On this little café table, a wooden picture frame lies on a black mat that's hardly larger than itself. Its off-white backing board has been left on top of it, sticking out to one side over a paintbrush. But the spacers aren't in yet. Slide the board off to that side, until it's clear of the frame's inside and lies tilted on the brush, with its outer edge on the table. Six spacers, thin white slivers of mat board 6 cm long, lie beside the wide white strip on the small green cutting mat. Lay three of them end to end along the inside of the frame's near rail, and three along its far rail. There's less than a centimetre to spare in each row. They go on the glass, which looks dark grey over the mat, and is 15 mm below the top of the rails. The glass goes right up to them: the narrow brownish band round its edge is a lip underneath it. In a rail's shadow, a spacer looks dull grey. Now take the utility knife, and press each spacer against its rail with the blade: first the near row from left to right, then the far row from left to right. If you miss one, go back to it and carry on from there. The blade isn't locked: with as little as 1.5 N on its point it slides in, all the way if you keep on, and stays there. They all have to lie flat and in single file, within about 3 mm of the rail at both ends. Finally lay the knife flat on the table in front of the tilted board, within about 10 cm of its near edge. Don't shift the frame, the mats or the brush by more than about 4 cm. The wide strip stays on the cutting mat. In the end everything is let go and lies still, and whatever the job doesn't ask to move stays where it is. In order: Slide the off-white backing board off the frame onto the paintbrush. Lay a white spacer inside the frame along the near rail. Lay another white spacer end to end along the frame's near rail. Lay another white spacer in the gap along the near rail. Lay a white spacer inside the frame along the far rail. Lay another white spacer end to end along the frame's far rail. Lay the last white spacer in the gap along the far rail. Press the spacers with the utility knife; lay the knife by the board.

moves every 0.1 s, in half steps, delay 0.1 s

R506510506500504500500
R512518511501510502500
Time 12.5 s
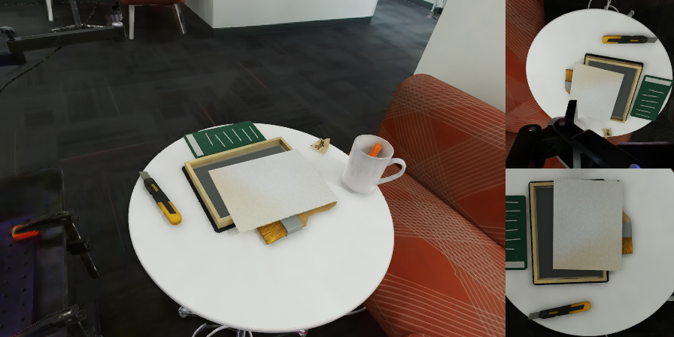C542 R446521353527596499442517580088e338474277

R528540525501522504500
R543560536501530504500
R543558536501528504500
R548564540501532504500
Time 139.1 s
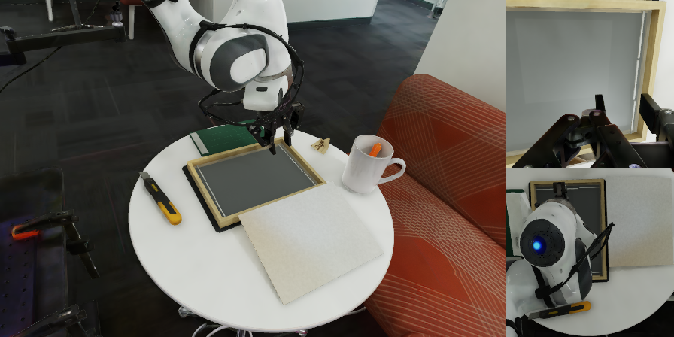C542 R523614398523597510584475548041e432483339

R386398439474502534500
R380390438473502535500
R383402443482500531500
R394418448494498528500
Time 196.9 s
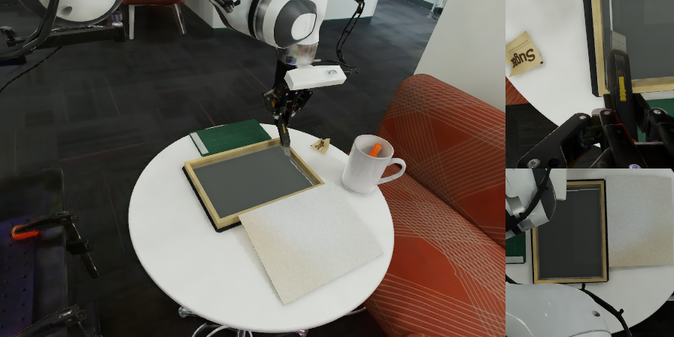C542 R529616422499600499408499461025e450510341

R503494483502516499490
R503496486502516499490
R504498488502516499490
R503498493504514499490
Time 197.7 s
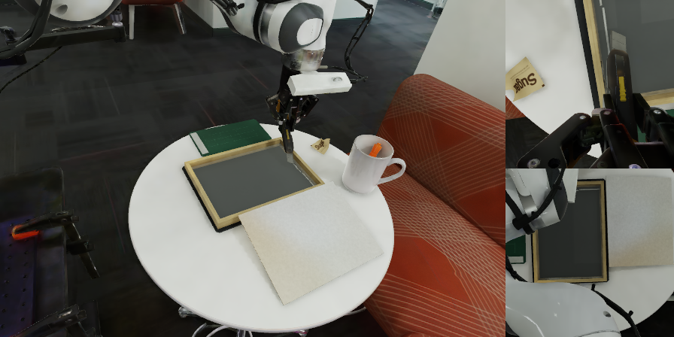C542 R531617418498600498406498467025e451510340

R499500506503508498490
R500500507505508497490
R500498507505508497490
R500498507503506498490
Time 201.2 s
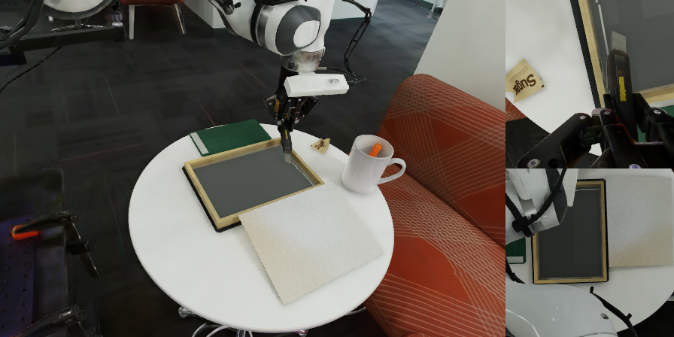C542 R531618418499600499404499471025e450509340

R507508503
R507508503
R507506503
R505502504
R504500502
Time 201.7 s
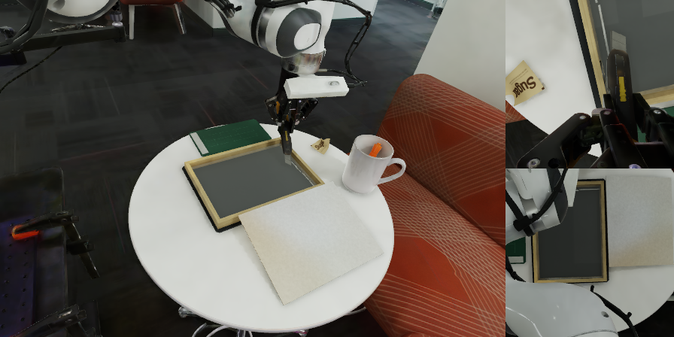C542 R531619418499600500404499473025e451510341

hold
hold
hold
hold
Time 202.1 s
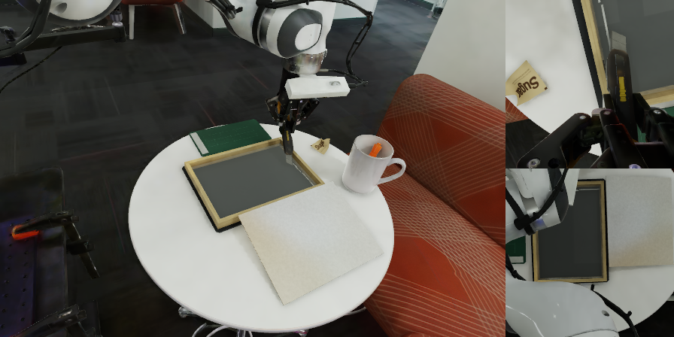C542 R532619419499600500404499473025e451510341

R497500499500492500490
R497502499500484500490
R497502499500478500490
R497502499500472500490
R497502499500470500490
R499502498499468498490
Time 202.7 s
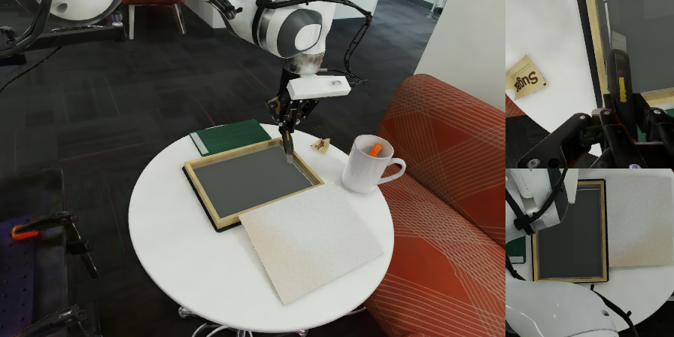C542 R531619419499600500407499465025e451510341

R501502497499468498490
R502500496499468498490
R501500494499476498490
R503500493500482500490
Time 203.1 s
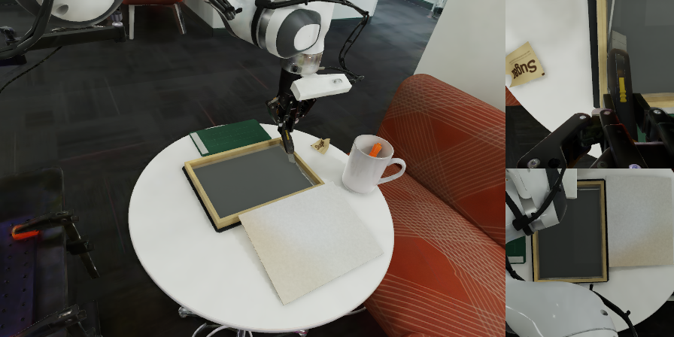C542 R531619419499600500411499455025e451510341

R503500493498488501490
R503500493497490499490
R503500493497490499490
R502500492497490499490
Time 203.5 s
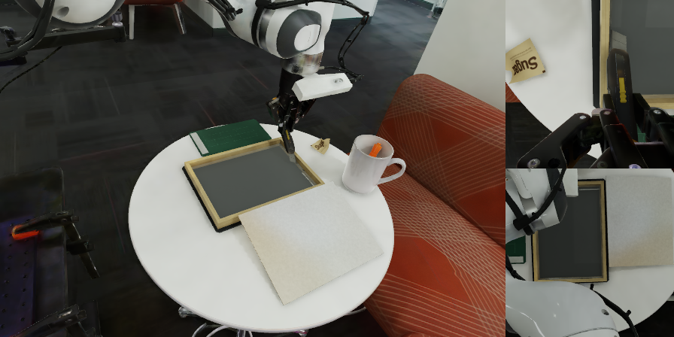C542 R531619420499600500412499452025e451511340

R501498494498494501490
R503498493
R503498493
R502498496
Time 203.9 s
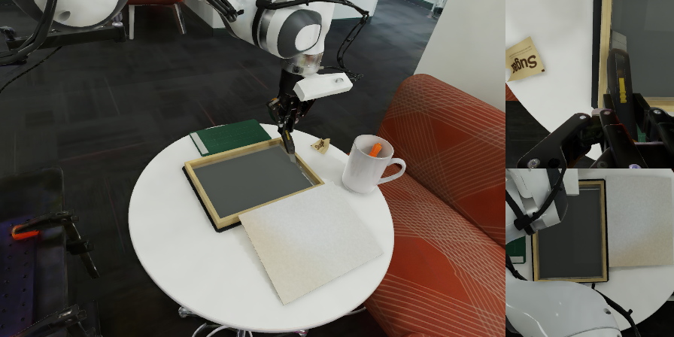C542 R531619419499600500414499450025e451511340

hold
hold
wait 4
R496492501500516500490
R493484500500534500490
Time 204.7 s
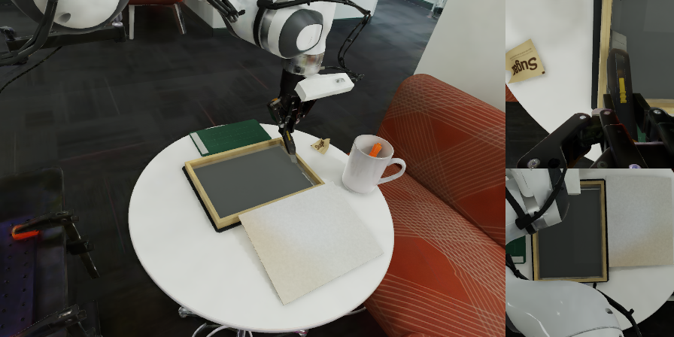C542 R532619419499600499413499450025e452511340

R498478497500530500490
R502472492500518500490
R509476470500512500490
R513482451498510501490
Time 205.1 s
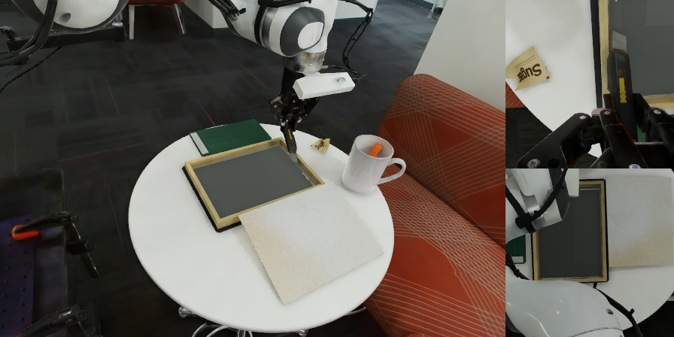C542 R533617419500600500410500457025e452511339

R509488448498510501490
R507492445498508501490
R502494448498508501490
R499494451
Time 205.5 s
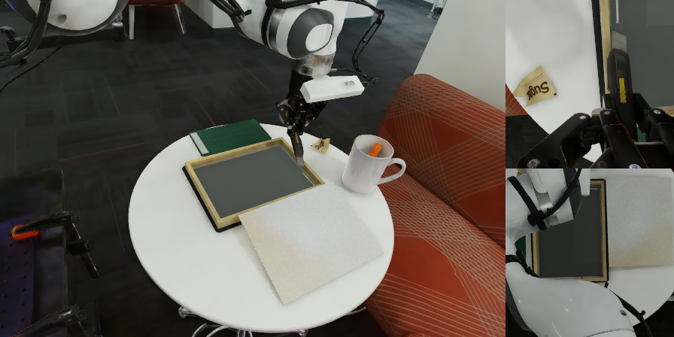C542 R537617413500600500408499461025e453510337

R496492454
R494492461
R494492466
R494494468
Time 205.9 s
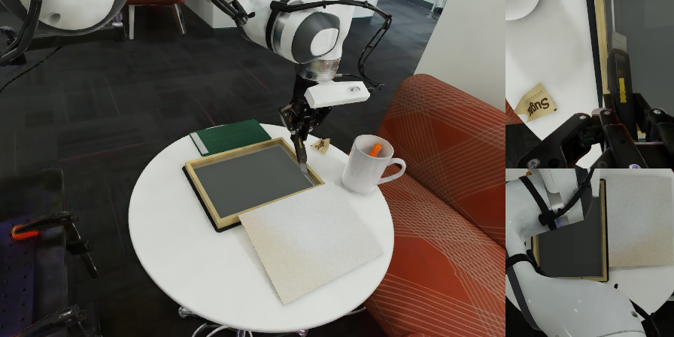C542 R539617408499600499407499462025e453509335

R495496470
R494500476
R492504481
R490502485
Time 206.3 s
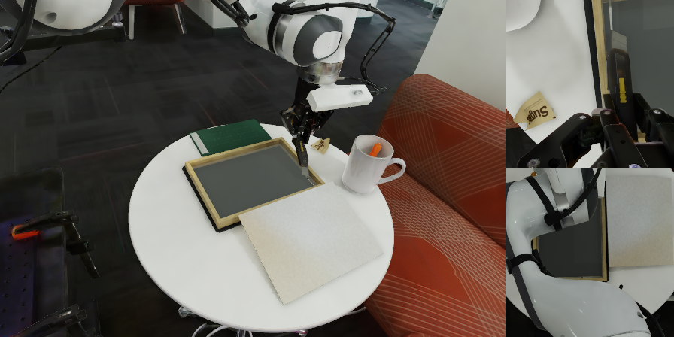C542 R539618406499600498407498462025e454509334

R490500488
R491498489
R492496488
R492496488
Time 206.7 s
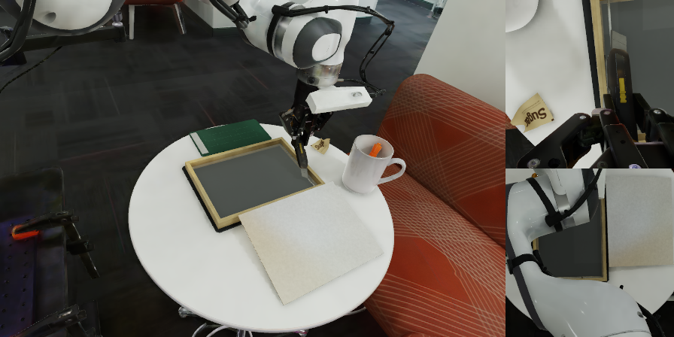C542 R539618406499600498408498462025e454509334

R488496489
R485500491
R484504494
R486506497
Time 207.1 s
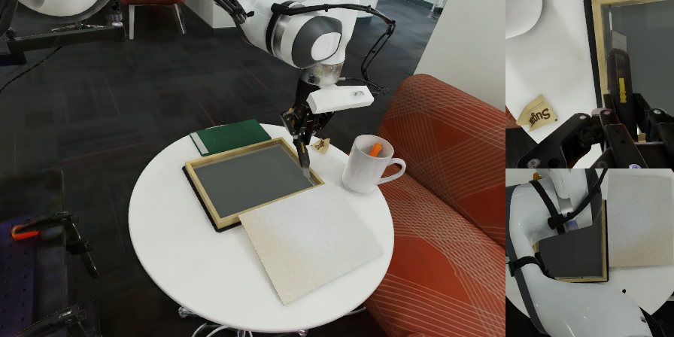C542 R539617404500600500407500463025e453506333

R493506500
R497504502
R502502503
R502500503
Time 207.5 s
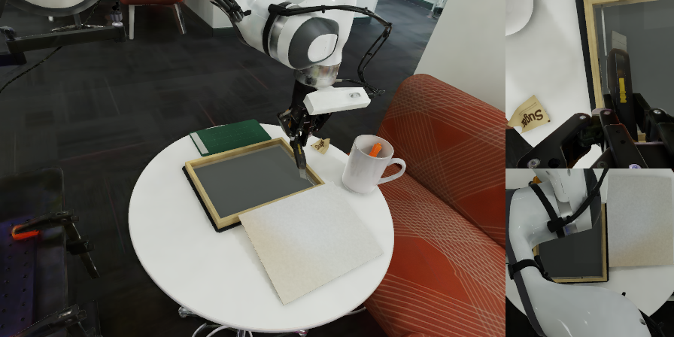C542 R538618404499600499407499462025e453505333

R502500503
R502500503
R502500503
R502500503
R502500503
R502500503
R502500503
R502500503
R502500503
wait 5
R503504501501504502490
R503504501501506502490
R506506501500508500490
R506506501498510501490
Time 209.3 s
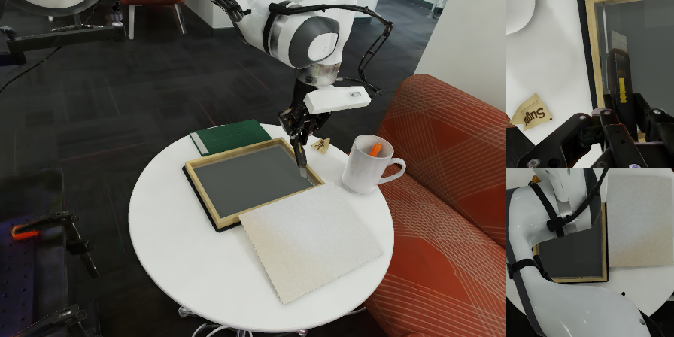C542 R538617405499600500407499463025e453506333

R507508503498512501490
R505508504498514501490
R505508504498514501490
R504508502498514501490
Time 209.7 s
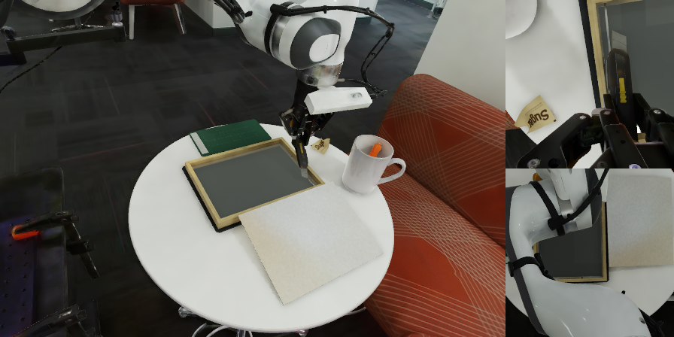C542 R539618405500600500406500466025e453507334

R504506502498514501490
R503506501498516501490
R504506502498516501490
R504506502497516502490
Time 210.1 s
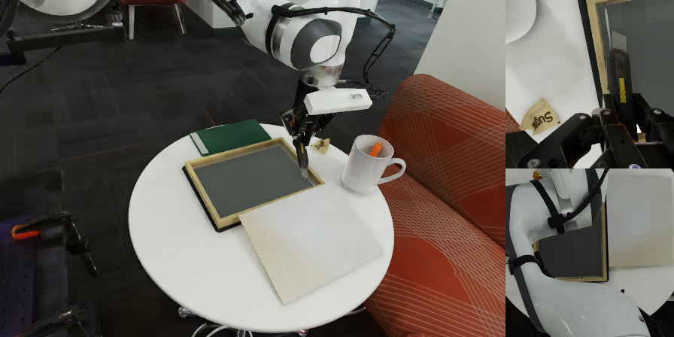C542 R540618405500600501405500470025e453507334

R502508503497514502490
R501508502497514502490
R501508502497514502490
R502506499497514502490
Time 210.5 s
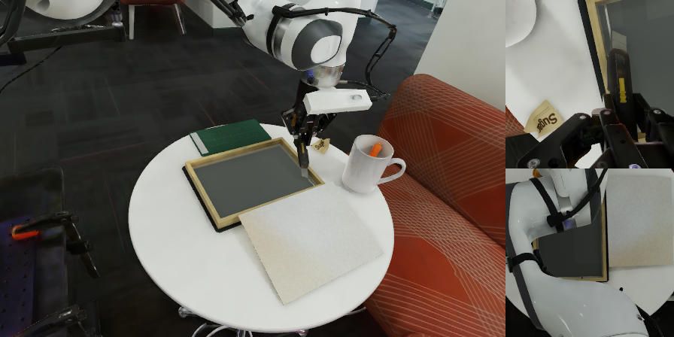C542 R540618406500600501404500474025e453508335

R502506499497514502490
R502506499497516502490
R502506499497512502490
R499506498497510502490
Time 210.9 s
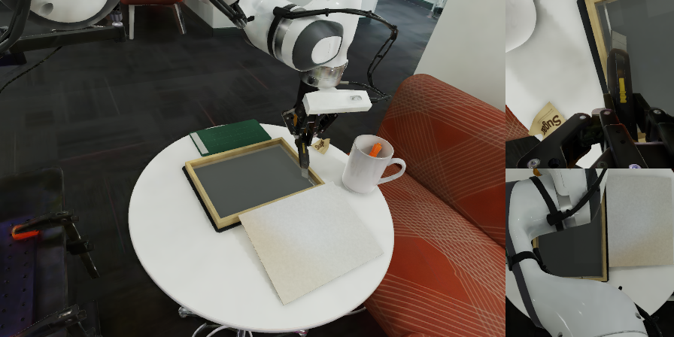C542 R541619406500600501403500478025e453509335

R498506497497508502490
R496506498497508502490
R496506498497508502490
R496506498497506502490
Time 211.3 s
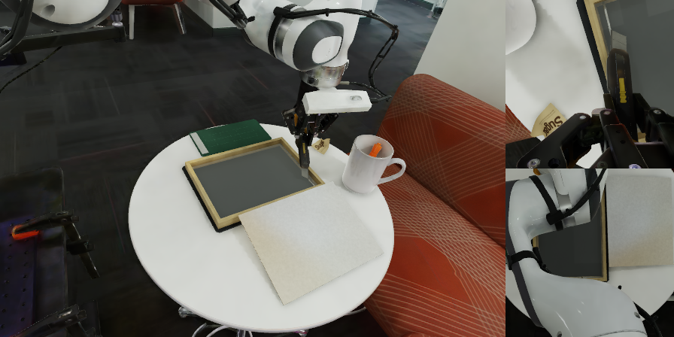C542 R541619406500600501402500480025e453510336

R498504497
hold
hold
hold
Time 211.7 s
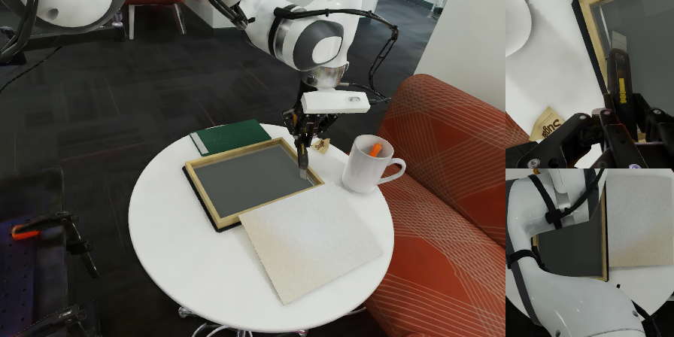C542 R541619406499600500402499482025e453510336

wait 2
R500500500500492500490
R500500500500484500490
R500502500500478500490
R502502499500472500490
R503502501502470499490
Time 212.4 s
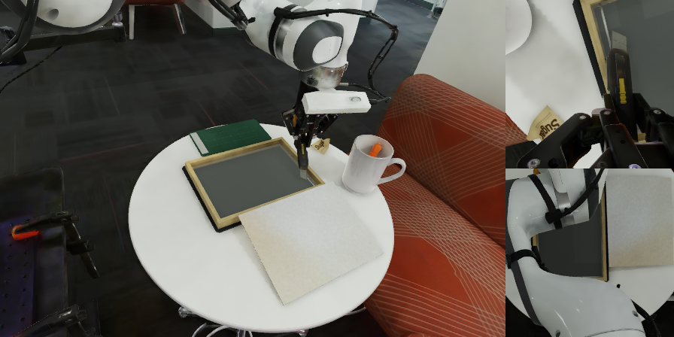C542 R541619406499600499402498478025e453510336

R503502501502468499490
R503502501502468499490
R502500503502468499490
R501500502503476501490
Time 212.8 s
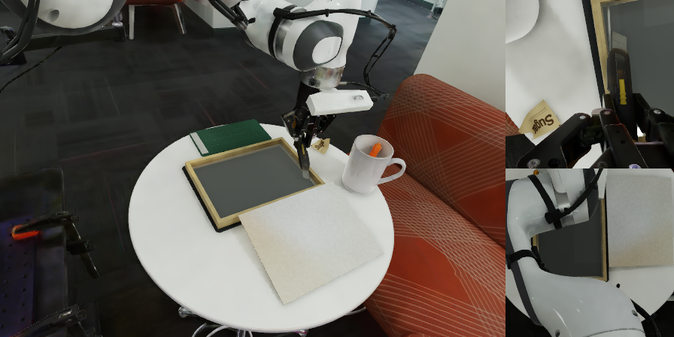C542 R541620406499600498406499465025e453511336

R503500501503482501490
R503498501503488501490
R504498499503490501490
R504498499503490501490
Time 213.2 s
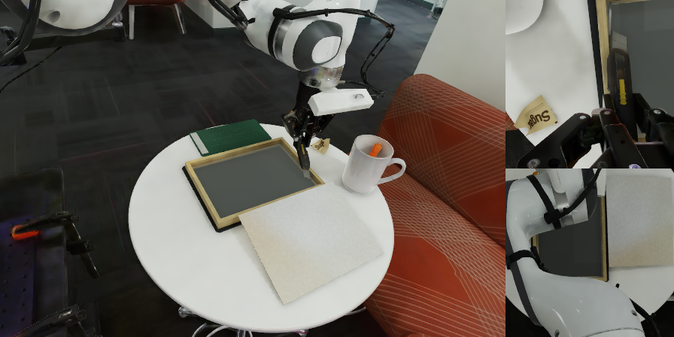C542 R540620406499600498408498462025e453511336

R504498499503492501490
R504498499503494501490
hold
hold
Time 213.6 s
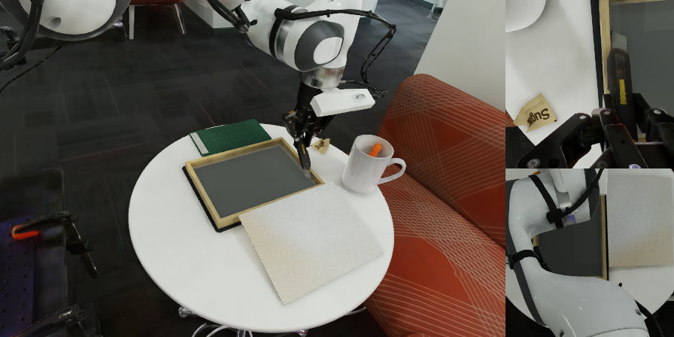C542 R541620406499600499409498459025e454511335

hold
hold
hold
R498492501500516500490
R494484499500534500490
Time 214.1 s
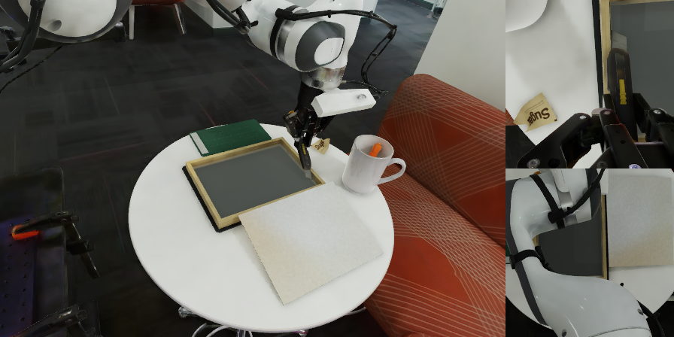C542 R541620406499600499409498458025e454511335

R494472499500532500490
R491460497500524500490
R485444495500516500490
R480430492498512501490
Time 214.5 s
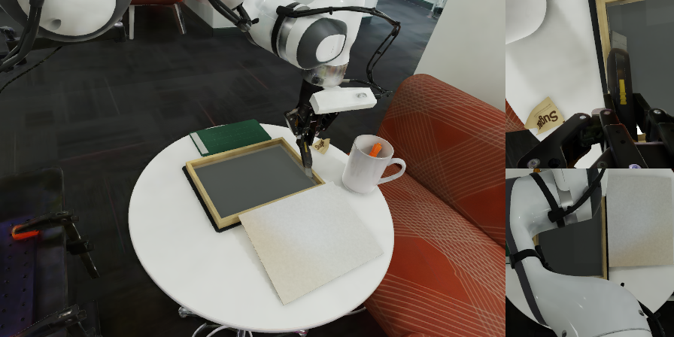C542 R543617406500600500406500467025e454510335

R467436471494510502490
R451446451488508500490
R437470426483504499490
R429486403479504497490
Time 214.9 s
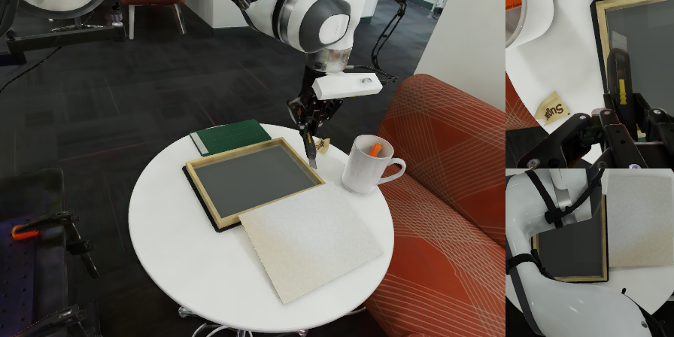C542 R541610404501600498406500467025e452504334

R436494406478504495490
R437496400478504493490
R436498399479502490490
R434498393478502488490
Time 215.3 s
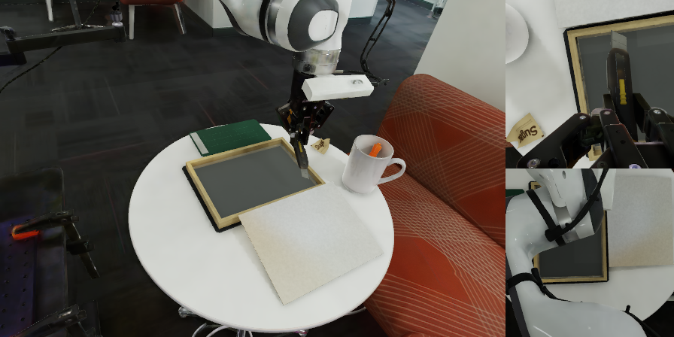C542 R535611393502599487407497464025e448496331

R444494415485504491490
R443492413485502488490
R442490409484502487490
R437492398481502486490
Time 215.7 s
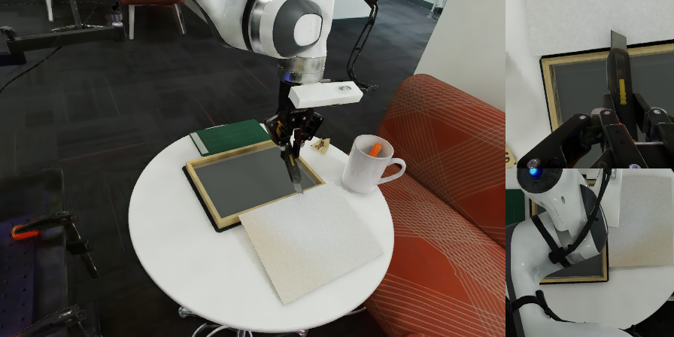C542 R529613382506597478408497461025e445490329

R444490415485504488490
R441490414485502488490
R442490411484502487490
R436492403483500485490
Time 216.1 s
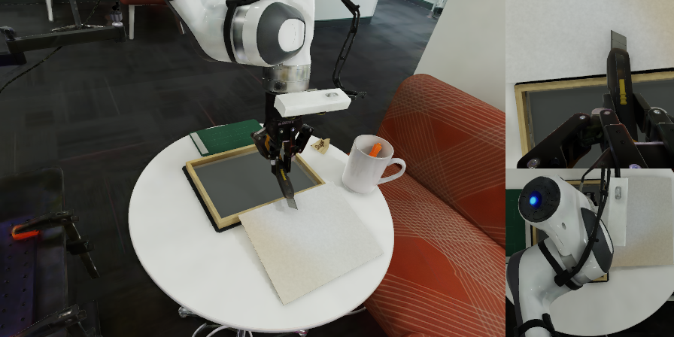C542 R524614372509595471409496459025e441485328

R444490419487502487490
R442490419488502486490
R440490413486502485490
R436490403485502484490
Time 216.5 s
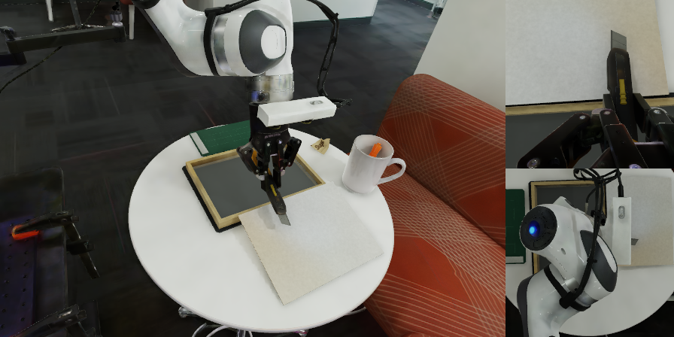C542 R519615361514592463410496456025e437480327

R444490422488504486490
R441488421490502485490
R441488417490502485490
R437490408487500484490
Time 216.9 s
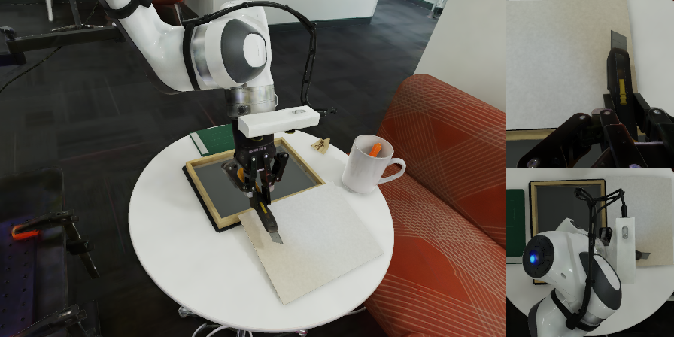C542 R513617349520587454412496454025e433476326

R444488426491502487490
R442490426491502487490
R441492421490502485490
R443492428490502485490
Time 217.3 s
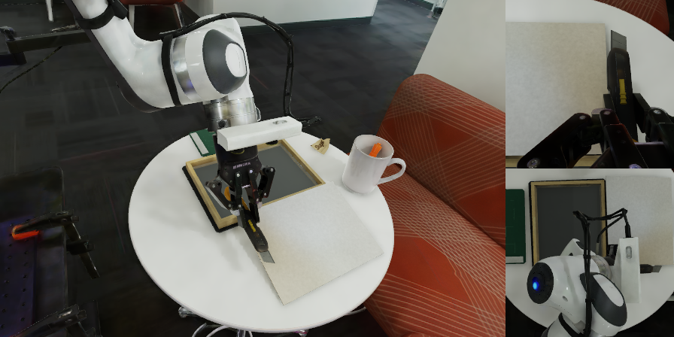C542 R508618340525582448413495451025e431474325

R444506429493502486490
R445518435493502486490
R454536449498504489490
R463546465502506492490
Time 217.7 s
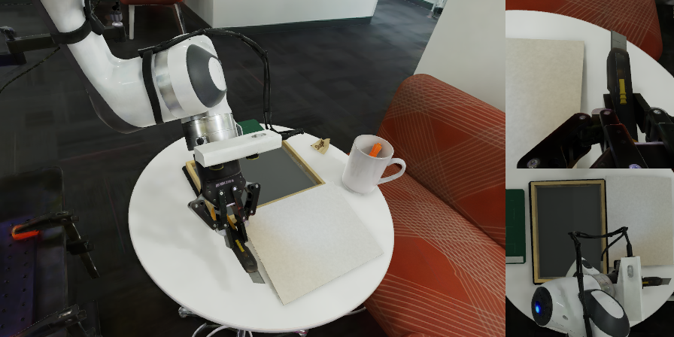C542 R502621329531576443414496449025e430474325

R474542479506506494490
R481544486506506494490
R485540491507508496490
R488536493504508495490
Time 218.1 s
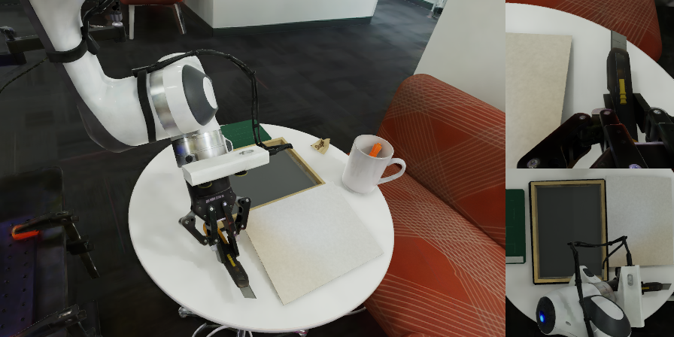C542 R500628327531576443414496448025e432476327

R492528496504508495490
R495524496506508494490
R496522498506506494490
R497516495506506494490
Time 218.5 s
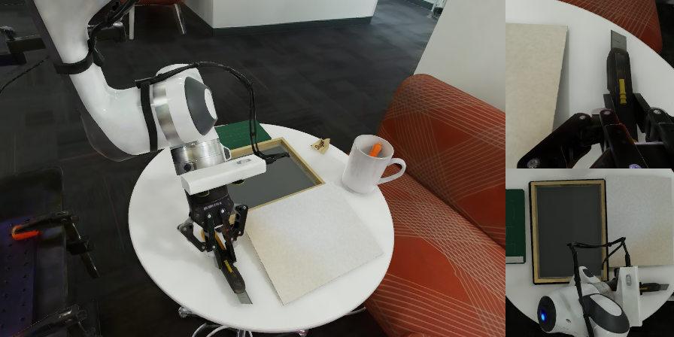C542 R500632327531576443414496449025e435478328

R497512495504508495490
R494510494504508495490
R495510496506508494490
R494510494506508494490
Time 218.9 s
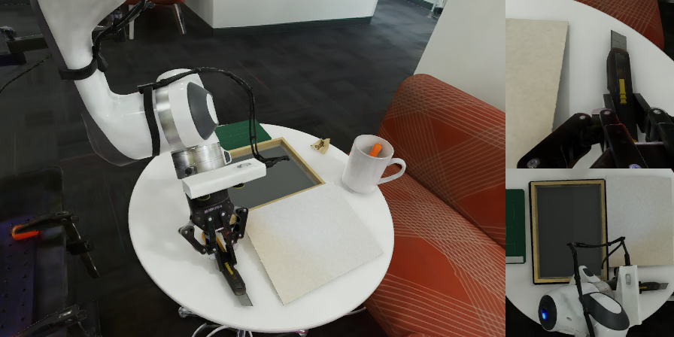C542 R500633327531576443414496449025e436480329

R494510494506508494490
R494508494504508495490
R494506494504508495490
R494506494504506495490
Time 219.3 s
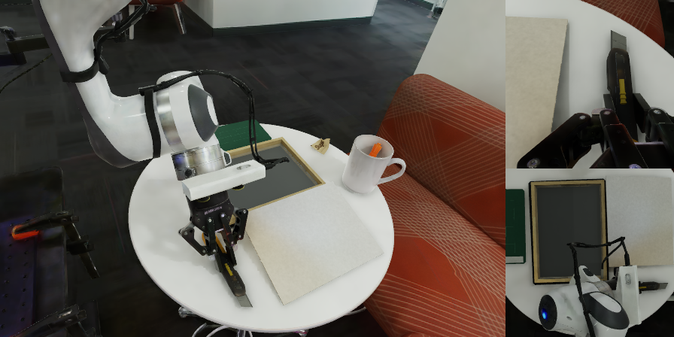C542 R500634327531576443414496449025e436480329

R494506494504506495490
R494506494504508495490
R494506494504506495490
R492504496
R492504496
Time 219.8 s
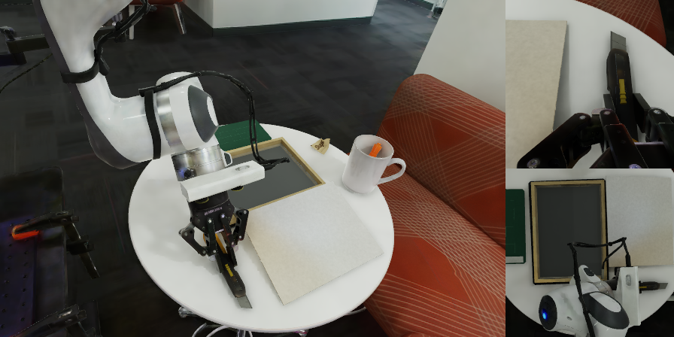C542 R500634327532576443413500451025e436481330

R491504494
R491504494
R492504496
R492504496502500503516
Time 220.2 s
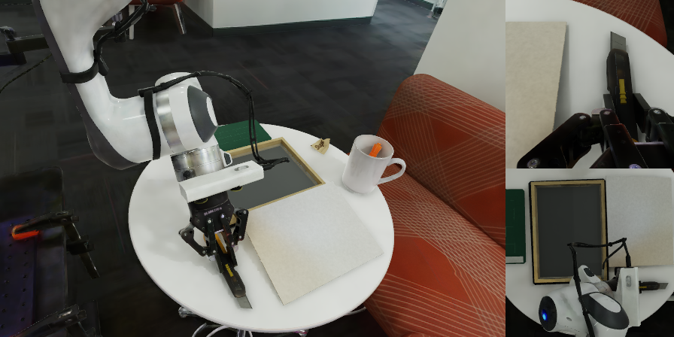C542 R500634327532576443413500451025e436481330

R492504496502500503516
R492504496502500503516
R494500494501500502509
R496496498
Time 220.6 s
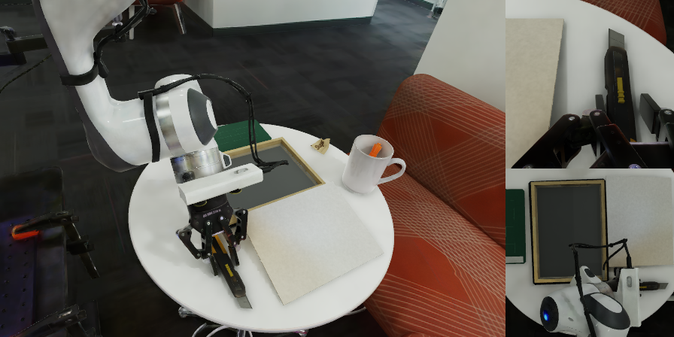C542 R499635327532576443413500451041e436481330

R496496498
R496496498
R496496498
R496496498
R496496498
R496496498
R496496498
R499482496
R502468492
R500440486
R500412478
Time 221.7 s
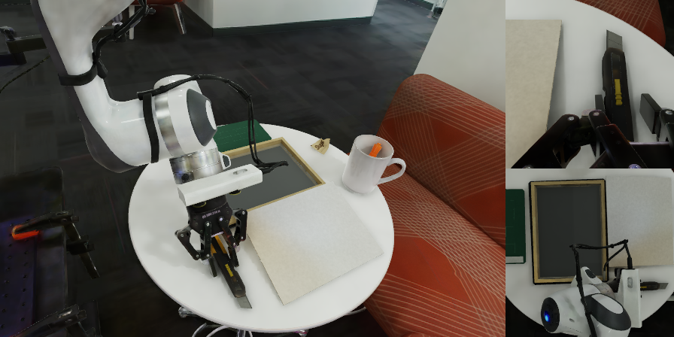C542 R499634326531576443413500451041e435479329

R487398470
R473392463
R467406464
R466420467
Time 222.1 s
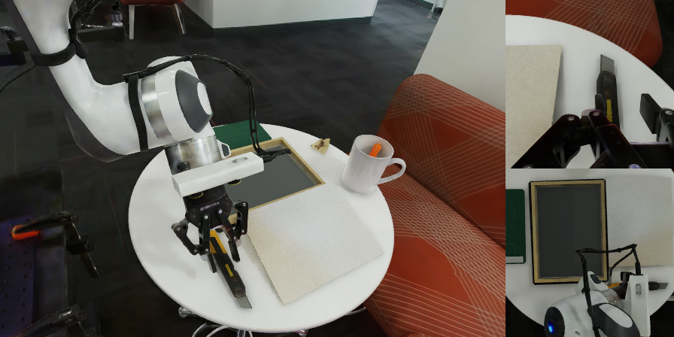C542 R498623322533577445413502451041e429472324

R476444478496500505500
R485462484496500505500
R493474490496500505500
R497480492495500503500
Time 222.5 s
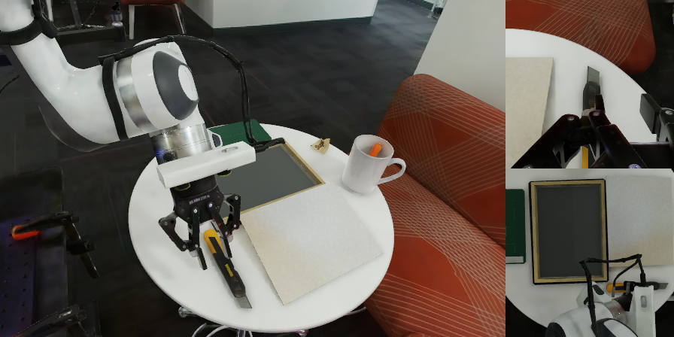C542 R495618320533577445413502451041e423468321

R500482493495502503500
R500480493495502503500
R501482494495500503500
R503484498
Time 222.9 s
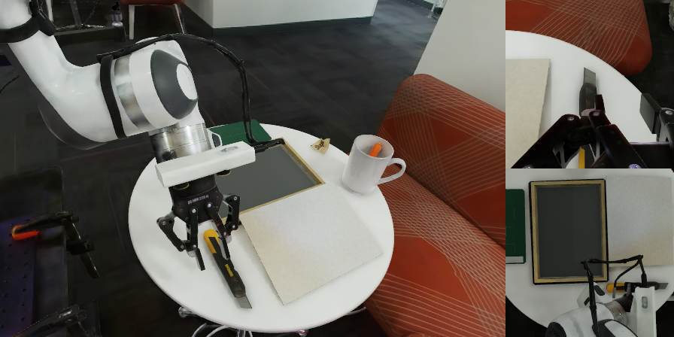C542 R495617319531577444412500452041e423467320

R502490499
hold
hold
R497504502
